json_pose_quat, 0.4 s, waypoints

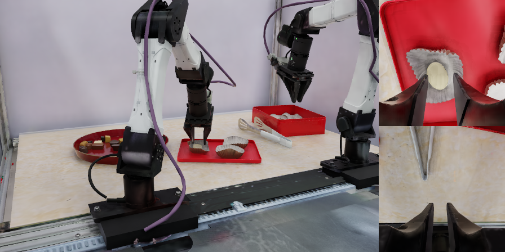R 262 -306 161, 26 0 -97, 0 -100 0, 17. L 321 20 40, 41 -27 -87, -55 -84 0, 33. Camera -646 478 367, 89 -39 -26, -40 -92 0
{"right": {"position": [0.262, -0.306, 0.161], "rotation": [0.002, -0.991, -0.001, -0.131], "gripper": 0.017}, "left": {"position": [0.321, 0.020, 0.040], "rotation": [0.075, 0.927, -0.275, 0.244], "gripper": 0.033}}

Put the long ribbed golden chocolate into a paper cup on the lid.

{"left": {"position": [0.322, 0.023, 0.081], "rotation": [0.072, 0.929, -0.269, 0.242], "gripper": 0.032}}
